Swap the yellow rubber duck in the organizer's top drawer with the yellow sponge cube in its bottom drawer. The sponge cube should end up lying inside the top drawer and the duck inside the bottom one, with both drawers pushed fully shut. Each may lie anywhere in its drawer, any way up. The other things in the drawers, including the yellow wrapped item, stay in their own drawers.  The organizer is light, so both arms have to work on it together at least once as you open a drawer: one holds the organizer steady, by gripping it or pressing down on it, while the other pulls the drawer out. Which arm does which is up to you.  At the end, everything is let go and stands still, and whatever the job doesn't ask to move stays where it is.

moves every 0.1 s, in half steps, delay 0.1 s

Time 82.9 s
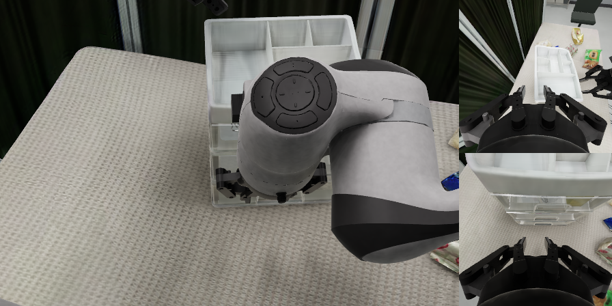C548 R515660382500591541600498505043e622564319 L499619436561579505505502400042e452524323

R496500502 L500494493
R496500500 L499498497
R496502500
R496502500
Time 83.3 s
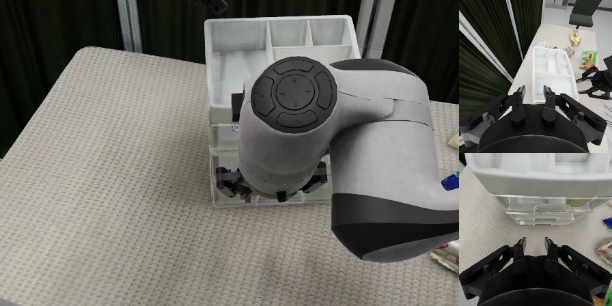C548 R515660382500591541600498505043e622564319 L499618435562579504506500400042e452524322

R496502500
R496502500
R496502500
hold
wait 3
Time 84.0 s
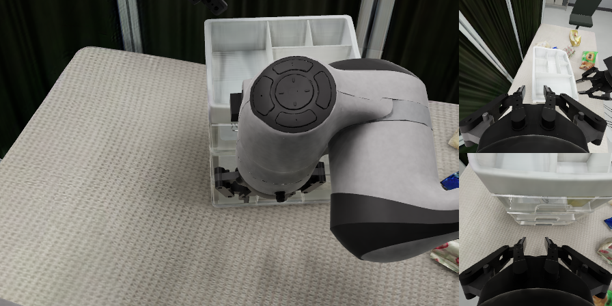C548 R515660382499591541600499505043e622565319 L499618435562579504506500400042e452524322

hold
hold
hold
hold
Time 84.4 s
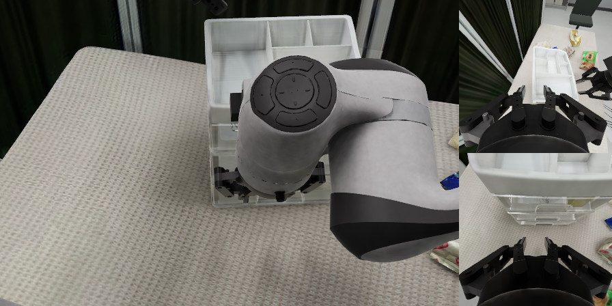C548 R515660382499591541600499505043e622565319 L499618435562579504506500400042e452524322

hold
hold
hold
hold
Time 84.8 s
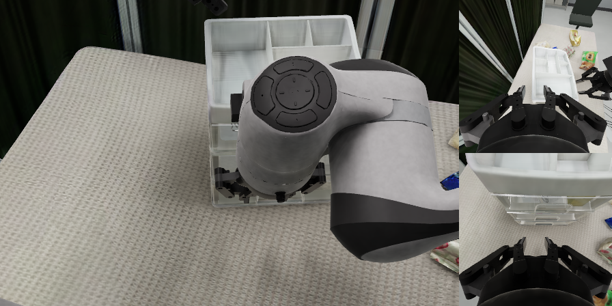C548 R515660382499591541600499505043e622565319 L499618435562579503506500400042e452524322

hold
hold
hold
hold
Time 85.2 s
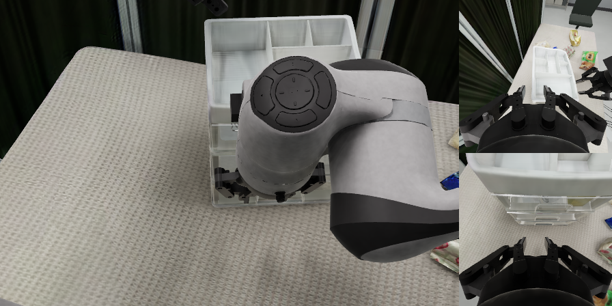C548 R515660382499591541600499505043e622565320 L499618435562579503505500400042e452524322

done
